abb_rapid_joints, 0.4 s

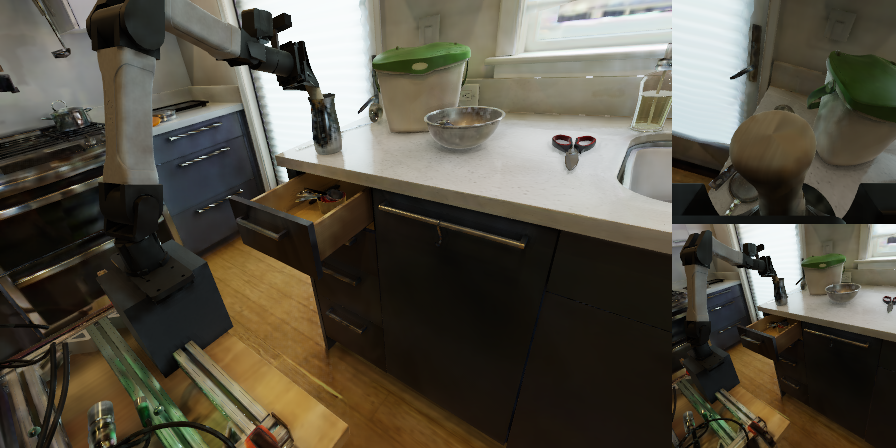R joints 17 114 89 8 9 -9, 578 139 188, 95 12 -30, 19 -96 19, 37. Camera -101 -576 314, 60 62 -50, 65 -74 -13
MoveAbsJ [16.7,114.5,88.8,8.4,8.8,-8.7], vmax, fine, tool0;
g_MoveTo 36.6;

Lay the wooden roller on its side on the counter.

MoveAbsJ [16.9,102.5,86.3,8.6,17.5,2.8], vmax, fine, tool0;
g_MoveTo 0.0;
